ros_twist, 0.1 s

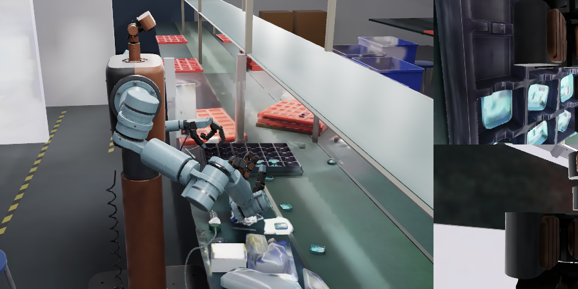R 416 -164 188, 64 -1 77, 23 -95 -20, 57, tips -73 -69 112, -85 -134 118, -64 -151 116, -14 -82 62, 5 -92 54. L 300 244 112, 13 -29 -95, 98 20 7, 57, tips -73 73 108, -83 140 115, -59 151 113, -12 83 61, 8 92 53. Camera 40 -1768 853, 13 93 -34, 99 -14 0

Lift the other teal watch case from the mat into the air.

right_twist: {linear: {x: 0.083, y: -0.188, z: -0.107}, angular: {x: 0.64, y: 1.54, z: -0.58}}
right_gripper: {position: 0.060}
right_thumb: {thumb_x: 0.000, thumb_y: 0.000, thumb_z: 0.000}
right_index: {index_x: 0.000, index_y: 0.000, index_z: 0.000}
right_middle: {middle_x: 0.000, middle_y: 0.000, middle_z: 0.000}
right_ring: {ring_x: 0.000, ring_y: 0.000, ring_z: 0.000}
right_little: {little_x: 0.000, little_y: 0.000, little_z: 0.000}
left_twist: {linear: {x: 0.000, y: 0.000, z: 0.000}, angular: {x: 0.00, y: 0.00, z: 0.00}}
left_gripper: {position: 0.060}
left_thumb: {thumb_x: 0.000, thumb_y: 0.000, thumb_z: 0.000}
left_index: {index_x: 0.000, index_y: 0.000, index_z: 0.000}
left_middle: {middle_x: 0.000, middle_y: 0.000, middle_z: 0.000}
left_ring: {ring_x: 0.000, ring_y: 0.000, ring_z: 0.000}
left_little: {little_x: 0.000, little_y: 0.000, little_z: 0.000}
